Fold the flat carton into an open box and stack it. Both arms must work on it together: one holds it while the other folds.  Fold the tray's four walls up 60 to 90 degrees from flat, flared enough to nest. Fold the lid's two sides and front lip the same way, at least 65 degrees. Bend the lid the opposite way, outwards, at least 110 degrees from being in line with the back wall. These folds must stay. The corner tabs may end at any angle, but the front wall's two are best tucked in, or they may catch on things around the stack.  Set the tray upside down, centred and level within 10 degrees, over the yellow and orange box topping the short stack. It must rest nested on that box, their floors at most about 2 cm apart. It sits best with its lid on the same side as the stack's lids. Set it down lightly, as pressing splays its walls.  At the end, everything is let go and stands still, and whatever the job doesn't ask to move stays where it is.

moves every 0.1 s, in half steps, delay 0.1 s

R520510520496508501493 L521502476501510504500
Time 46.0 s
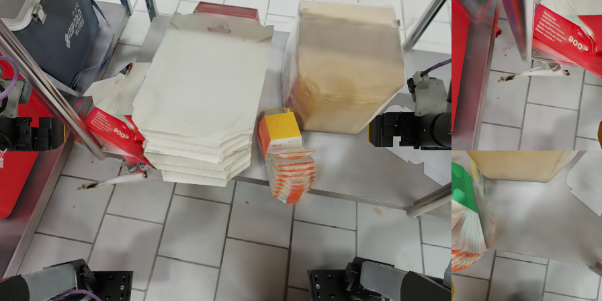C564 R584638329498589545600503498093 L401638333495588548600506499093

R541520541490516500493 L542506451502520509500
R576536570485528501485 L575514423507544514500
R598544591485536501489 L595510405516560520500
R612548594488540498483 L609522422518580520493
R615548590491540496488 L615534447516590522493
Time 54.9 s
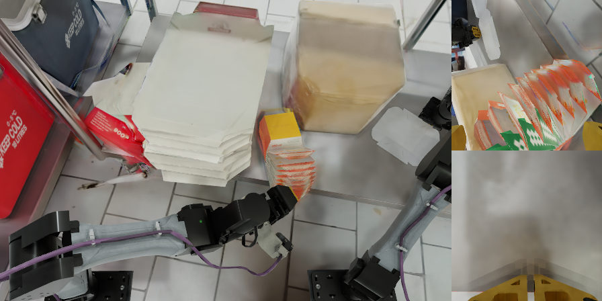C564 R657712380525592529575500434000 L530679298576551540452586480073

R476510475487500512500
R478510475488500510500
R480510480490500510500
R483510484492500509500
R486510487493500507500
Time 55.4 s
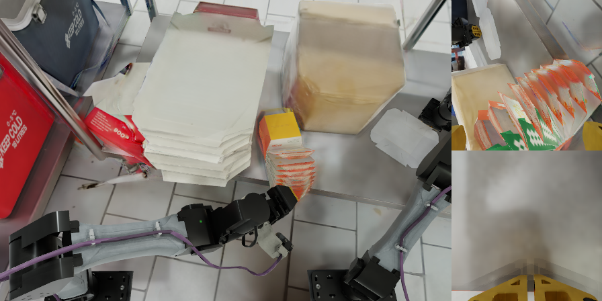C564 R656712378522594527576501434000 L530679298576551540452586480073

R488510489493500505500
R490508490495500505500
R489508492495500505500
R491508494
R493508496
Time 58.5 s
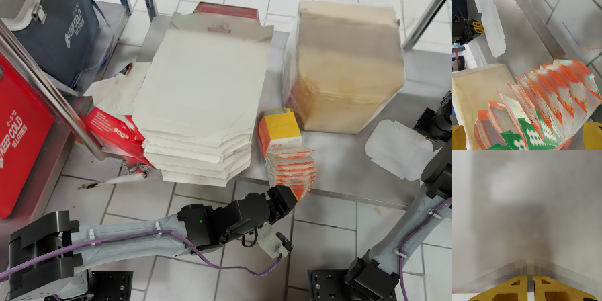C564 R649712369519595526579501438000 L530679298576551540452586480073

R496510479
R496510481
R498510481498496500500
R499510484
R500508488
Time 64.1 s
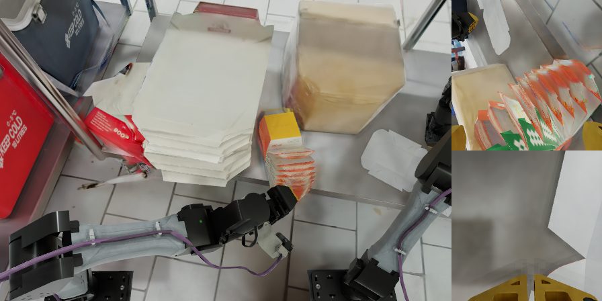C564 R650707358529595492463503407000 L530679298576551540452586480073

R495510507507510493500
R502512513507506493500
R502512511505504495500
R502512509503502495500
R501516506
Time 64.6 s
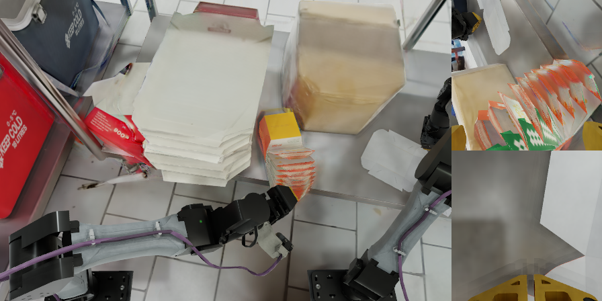C564 R649709358530595493459506409000 L530679298576551540452586480073

R499520504
R499522504
R501522506
R501518506
R499516504
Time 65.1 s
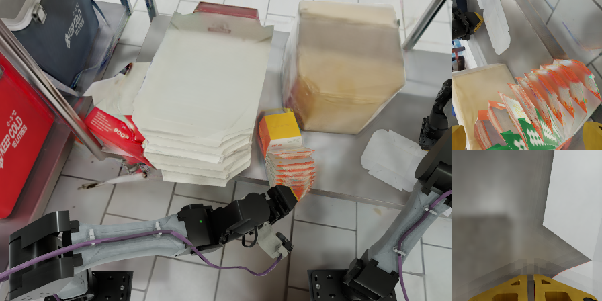C564 R649711358530595494460507409000 L530679298576551540452586480073

R499516504
R498516502
R498514502
R498514502
R498514500
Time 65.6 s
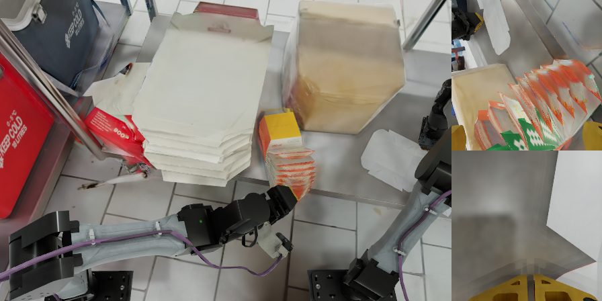C564 R649711359531595494459508409000 L530679298576551540452586480073

R500512500
R501510496
R503510496
R501510496
R501510496
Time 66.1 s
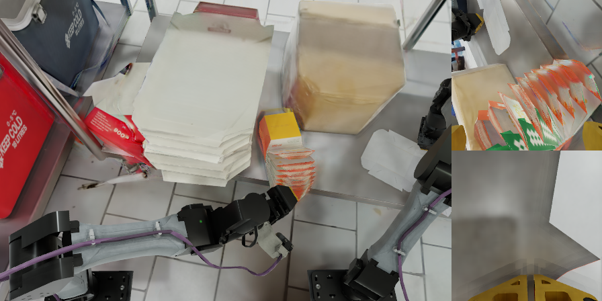C564 R649712359532595494459508409000 L530679298576551540452586480073

R499510496
R498510498
R498510498
R498508498
R498508498
R498508498
R498508498
R498508498
R498508498
R498508498
R498508498
R498506498
R498506498
R492510500
R485512503
R475512505500496502500
R464512507499492504500
R455512509501486506500
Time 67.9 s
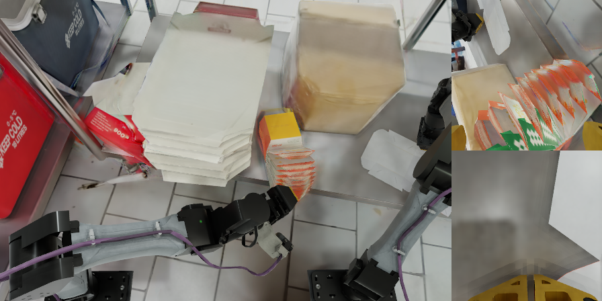C564 R649712359536593492460508409000 L530679298576551540452586480073

R447512512502482509500
R436512516504478513500
R427512518503472517500
R417512518502470521500
R413512519502468523500
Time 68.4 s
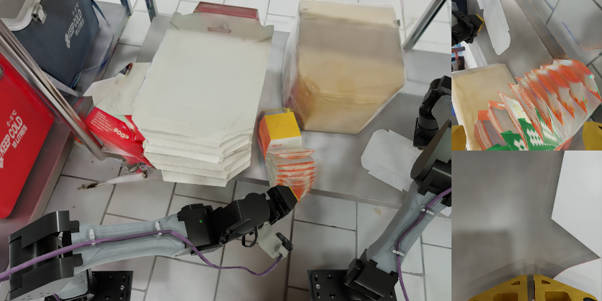C564 R647712360543590494467510406000 L530679298576551540452586480073

R411512517501468525500
R407512514501466525500
R404512513501466527500
R400514513499464526500
R398514510499464526500
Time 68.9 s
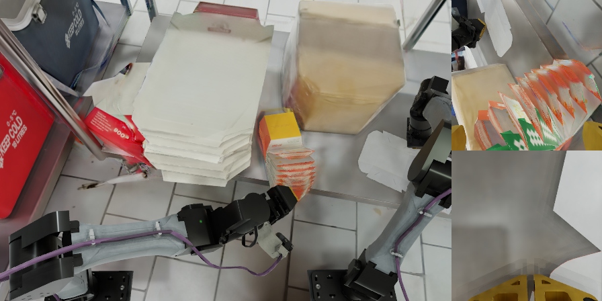C564 R642712361544590499478510403000 L530679298576551540452586480073

R398514508498464528500
R397514504496464528500
R398514502496464528500
R400514498496464528500
R403516497495466527500
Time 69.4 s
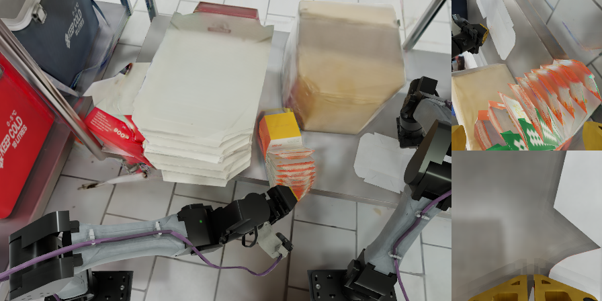C564 R635711363544590505490510401000 L530679298576551540452586480073

R409514496495470527500
R418516494495476527500
R414514493495474527500
R410514492494472529500
R404514493492470529500
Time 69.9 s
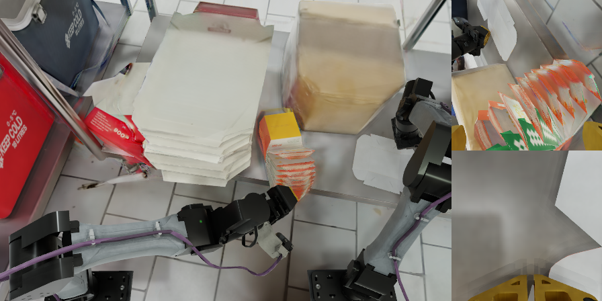C564 R633712363544589508496511401000 L530679298576551540452586480073

R400512492492470529500
R402512493492472529500
R402512491492474531500
R402514491490476531500
R404514491490478531500
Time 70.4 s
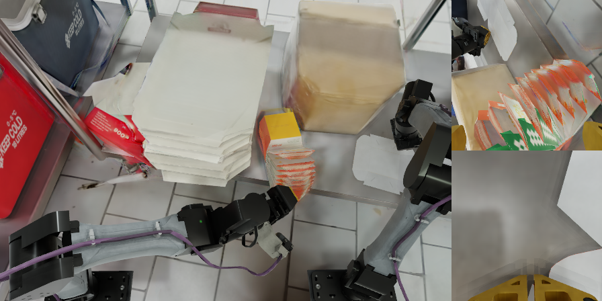C564 R633711363544589510499511401000 L530679298576551540452586480073

R406514491490478531500
R406514491490478531500
R406514491490478529500
R406514491490478529500
R406514491490478531500
R406514491490478531500
R406514491490478529500
R406514491490478529500
R406514491490478529500
R406514491490478529500
R500500500500500500500
hold
R496500501
R493500503
R493502503507492507500
R493502503514486513500
R494504501518482520500
R491504502522478525500
R491504504525474529500
R489506502525474529500
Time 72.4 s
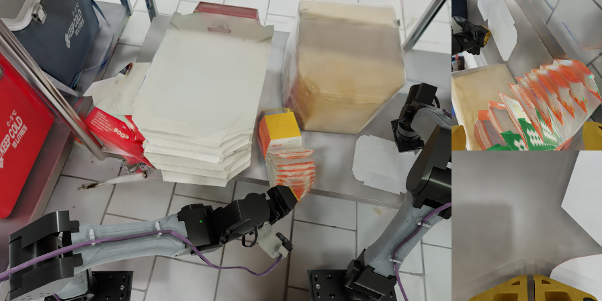C564 R633712363540590518504518402000 L530679298576551540452586480073

R487506502518478524500
R485504501511482518500
R484506499505486513500
R482506496504490511500
R482506496504492511500
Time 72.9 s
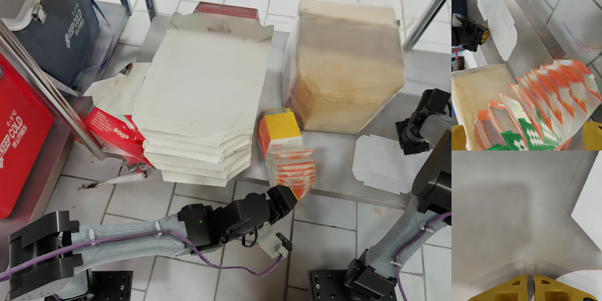C564 R634711363532591527509526404000 L530679298576551540452586480073

R482506496504492511500
R483506495502492511500
R483506495502492511500
R483506495502492511500
R483506495502492513500
R483506495502492513500
R483506495502492511500
R483506495502492511500
R486504487502492511500
R490504478502494511500
R490504480502494511500
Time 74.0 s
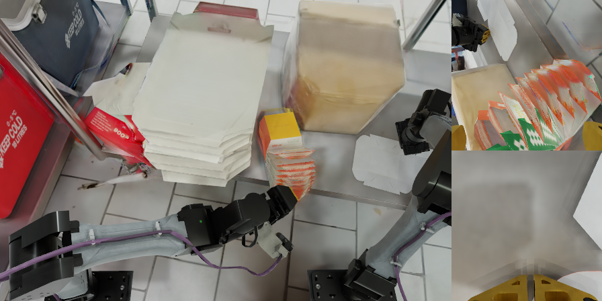C564 R634711363532590529510528404000 L530679298576551540452586480073

R489504482500494510500
R482506486498492510500
R478506489498488510500
R469508490498484510500
R461508492498480508500
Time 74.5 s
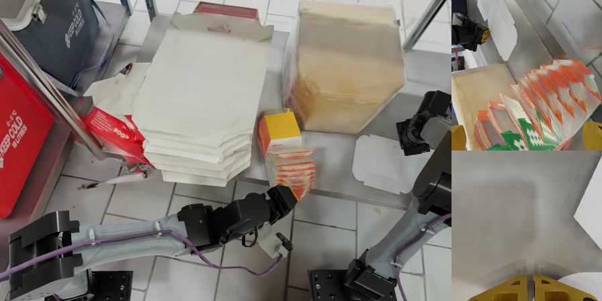C564 R634711363531590531511529405000 L530679298576551540452586480073

R451508492498478510500
R447508489496474509500
R437508489496472511500
R427508487495468513500
R419508488493466515500
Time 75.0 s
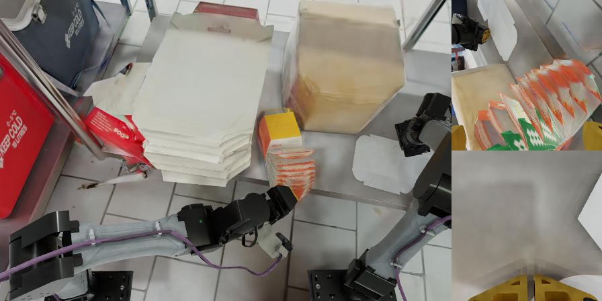C564 R633711363533588534518530406000 L530679298576551540452586480073

R411508486493464517500
R407508484492464519500
R404508483492464519500
R404508481490462520500
R404510479490462520500
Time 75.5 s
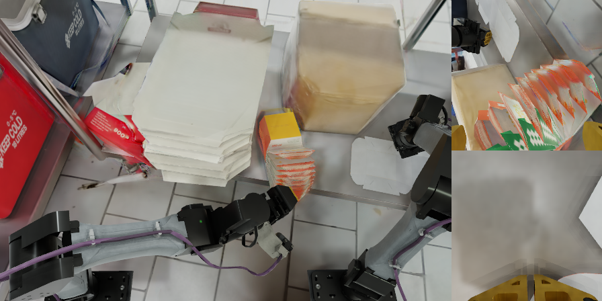C564 R628711363531588537528529408000 L530679298576551540452586480073

R403510476489462522500
R401510474487462522500
R399510474487462522500
R400510472487462522500
R400512468485464522500
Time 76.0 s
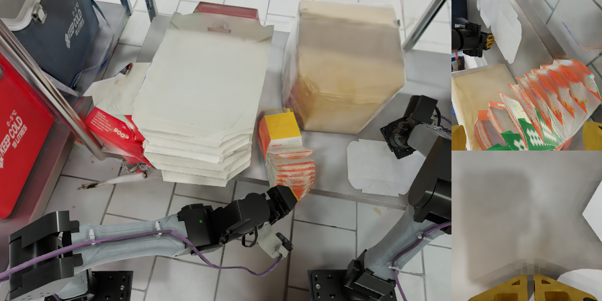C564 R622711363528588539539527412000 L530679298576551540452586480073

R403510466485466522500
R413510466485470522500
R417510465485472522500
R420510464485474522500
R418510461485474522500
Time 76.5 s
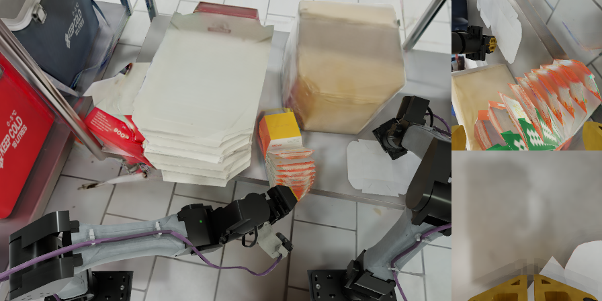C564 R617711363525588540547525415000 L530679298576551540452586480073

R422510462485476522500
R422510462485476522500
R422510462484476519500
R422510460484476519500
R426510461484478519500
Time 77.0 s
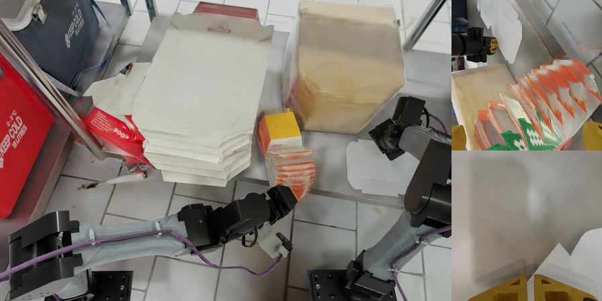C564 R614711362524588540551524417000 L530679298576551540452586480073

R432512462485482522500
R438510461485484522500
R440510462485484522500
R440510462485484522500
R440510462485484522500
R440510462486484520500
R444510464486484520500
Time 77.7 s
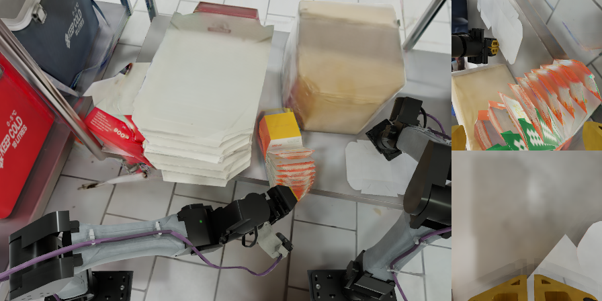C564 R611711362521589540553524419000 L530679298576551540452586480073

R457510469487488516500
R467510471487492514500
R471510472487494514500
R475510473487494512500
R478510475488496510500
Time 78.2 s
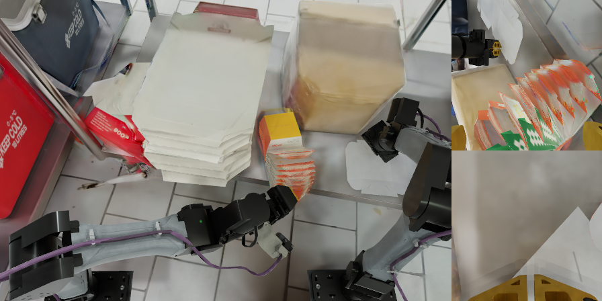C564 R608711361517590540555525420000 L530679298576551540452586480073

R480510476488496510500
R480510476488496510500
R480510476490496508500
R480510476488496508500
R480510476488496508500
R482510476488496508500
R482510476488496508500
R482510476488496508500
R482510476488496508500
R482510476488496508500
R489502492490496508500
R498494508490496508500
R498478508490498508500
R504462509493498505500
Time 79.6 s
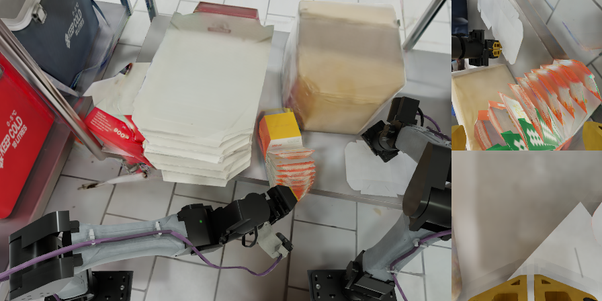C564 R607711360513592536556523420000 L530679298576551540452586480073

R536460505496502499500
R574458509499508494500
R584458521506510489500
R607456525509512485500
R613456527509512484500
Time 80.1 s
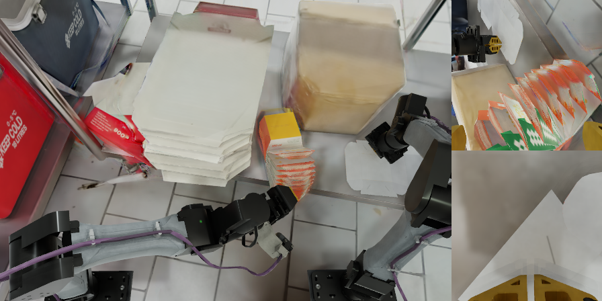C564 R610711356508596526554518418000 L530679298576551540452586480073

R604456529511510484500
R603454527512510482500
R595456527510508482500
R586456531512508482500
R571470531510510480500
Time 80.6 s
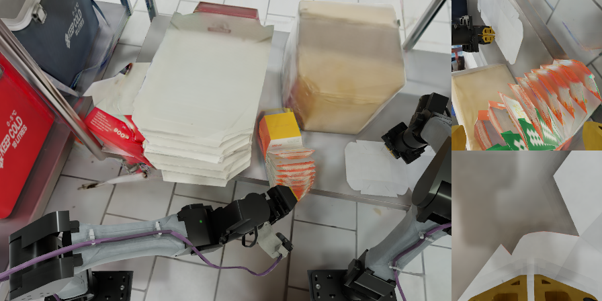C564 R621710355510597523551515415000 L530679298576551540452586480073

R560482528508510479500
R555482529509510477500
R557482530509512477500
R559486530509512475500
R559490530507514475500
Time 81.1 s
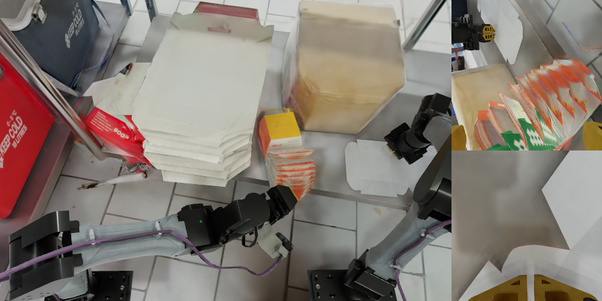C564 R622711355510597521551513415000 L530679298576551540452586480073

R559492530507514475500
R558498528505514476500
R558504528505516476500
R558506528505516476500
R558506528507516477500
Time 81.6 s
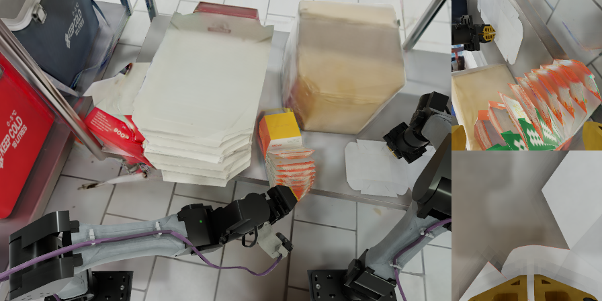C564 R622711355512597519550510414000 L530679298576551540452586480073

R558506528508514479500
R558506528508514479500
R558506528508514479500
R558506528508514479500
R558506528510514480500
R558506528510514480500
R556506527510512480500
R558506528510514480500
R558506528510514480500
R558506528510512480500
R558506528510512480500
R558506528510512480500
R500500500500500500500
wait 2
R505500503
R505484503
R505468503
R519462508504504493500
R530458512504508489500
R536458515507508487500
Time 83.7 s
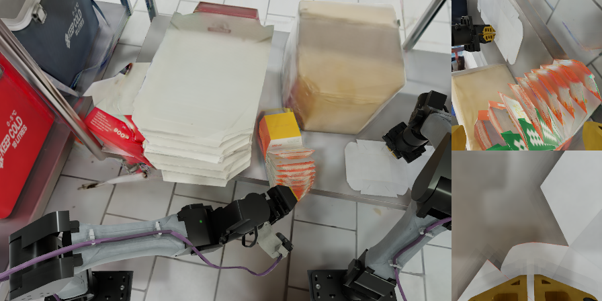C564 R621711354512598516550508414000 L530679298576551540452586480073

R544460523511510484500
R553462531514512480500
R560462535516512479500
R566462538517514475500
R570464538518514473500
R575464544520516471500
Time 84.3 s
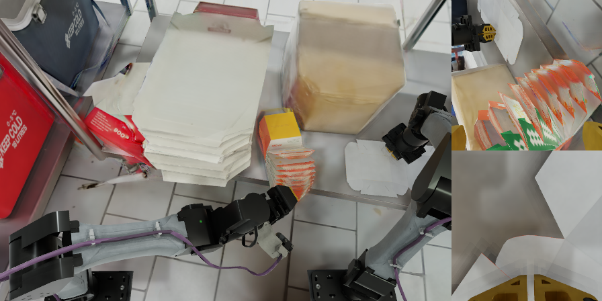C564 R621711353512598515550507413000 L530679298576551540452586480073

R573464541518516473500
R569468540520514473500
R567470542519514475500
R567470542519512475500
R565470542519512475500
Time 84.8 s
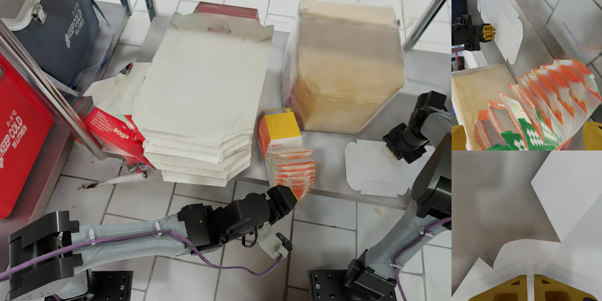C564 R622711353513598515549506413000 L530679298576551540452586480073

R565470542519512475500
R565470542519512475500
R565470542519512475500
R562472539517512477500
R549472532516510483500
R529476526513506488500
R513484517507502493500
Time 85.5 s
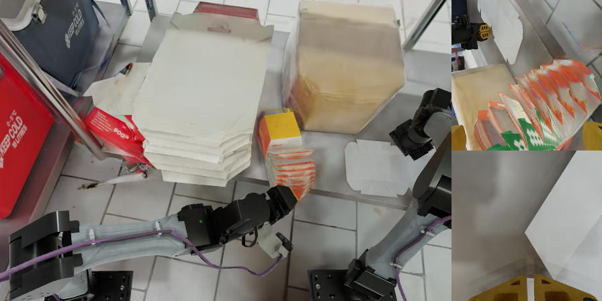C564 R629709357524595519545507411000 L530679298576551540452586480073

R502490509
R497494504
R496496501
R496496501
R496496501
R496496501
R496496499
R498496500
R498496500
R498496500
R498496500
hold
R496498497
R496498497
hold
R496506497
R496512497
R496514497
R496518497
R495526495500502502500
R495526495
R495530495
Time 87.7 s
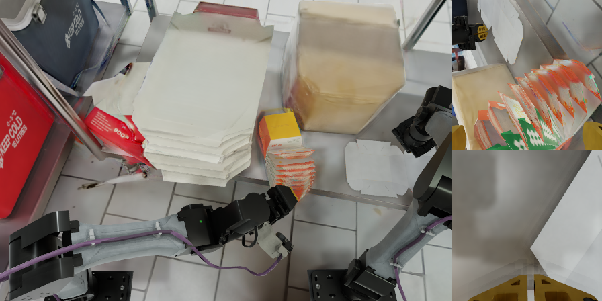C564 R630709358525594521544508411000 L530679298576551540452586480073

R495534495
R495532495
R495530495
R495530495
R495530495
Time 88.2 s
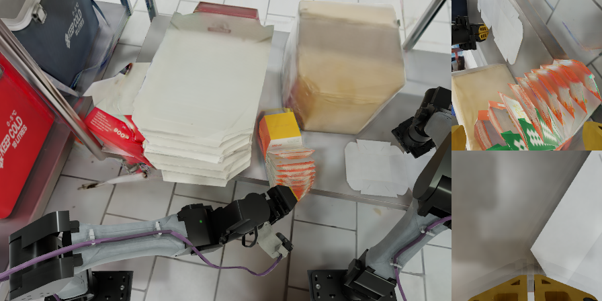C564 R630709358526594521544508411000 L530679298576551540452586480073

R495530495
R495530493
R495528495
R496522497
R498516498
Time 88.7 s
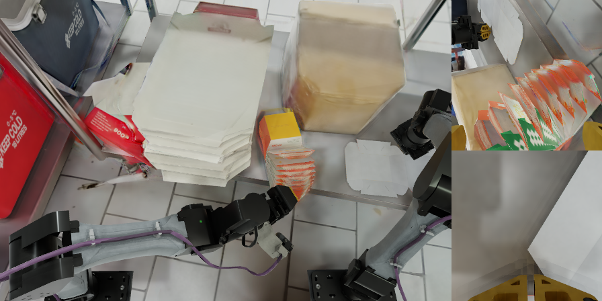C564 R630712358525594521543508410000 L530679298576551540452586480073

R498508500
R496506497
R496506497
R496506497
R496506497
R496506497
R496506497
R496506497
R496506497
R496506497
R491508492
R486510487497498504500
R481510484497496504500
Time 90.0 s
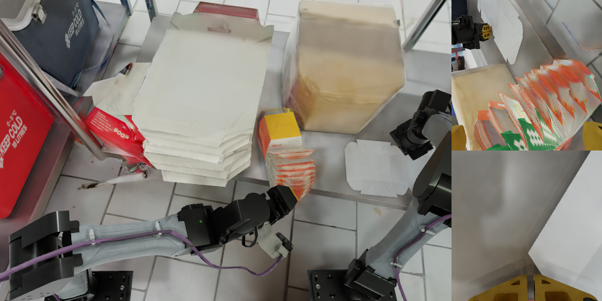C564 R630712358526594522543509410000 L530679298576551540452586480073

R475510483497492505500
R469510484495490505500
R464508485495486505500
R456508485493484505500
R450508484493480507500
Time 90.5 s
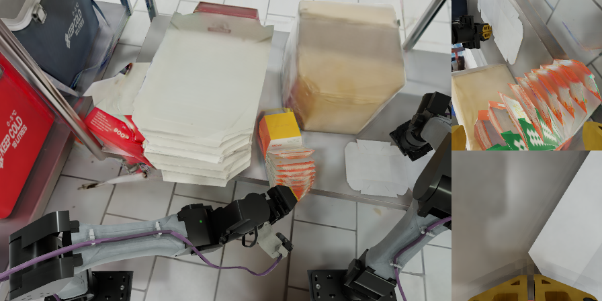C564 R630712358528593525544511411000 L530679298576551540452586480073

R444510483490478508500
R442510482490478510500
R445510481490480510500
R443510478489480512500
R441510478489478512500
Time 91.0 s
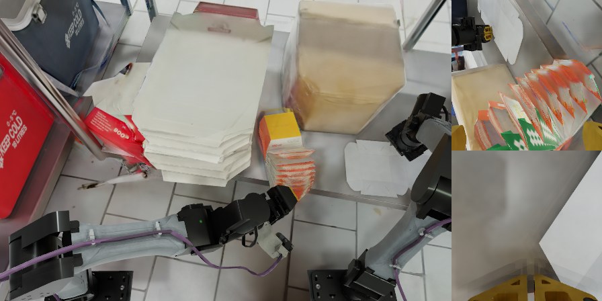C564 R627712359528592527549510414000 L530679298576551540452586480073

R444510476489480512500
R448510475487482512500
R452510476487484514500
R456510475487486514500
R456510475487488514500
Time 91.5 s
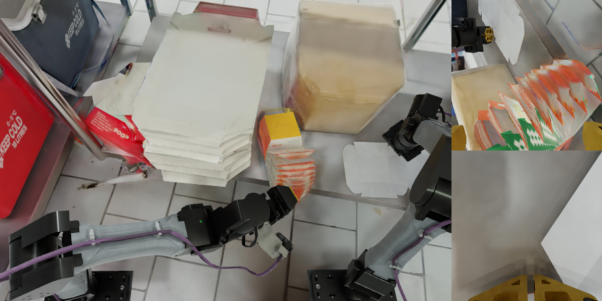C564 R626712359528592528553510415000 L530679298576551540452586480073

R456510475487488514500
R456510475487488514500
R456510475487488514500
R456510475487488514500
R456510475487488514500
R456508475487488514500
R456510475487488514500
R456510475487488514500
R458508475487488514500
R500500500500500500500
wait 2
R496502497
R499502485492502509500
R503504474485504515500
R497504473487502514500
R487506473489500512500
R479506471490496508500
R473508470490494508500
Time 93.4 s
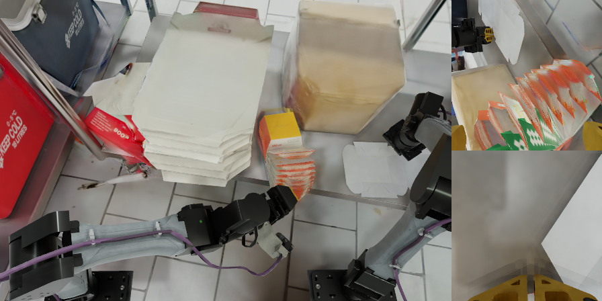C564 R626712359526593527552510415000 L530679298576551540452586480073

R467508469490490508500
R464508466490488508500
R456508465488484510500
R450508464486482509500
R452508464485484511500
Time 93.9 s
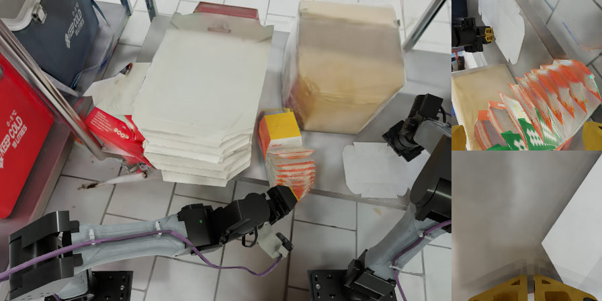C564 R625712359526592529554511417000 L530679298576551540452586480073

R450508465485482511500
R448508465485482511500
R448508465485482511500
R445508467485482511500
R445508467485480511500
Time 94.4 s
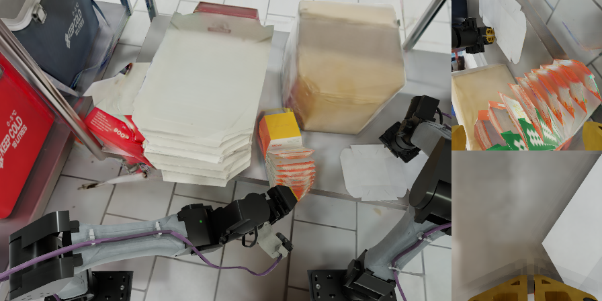C564 R622712358526592530558510419000 L530679298576551540452586480073

R447508467485482511500
R451508468485484511500
R457508469487486512500
R460506467487488512500
R460508467487488512500
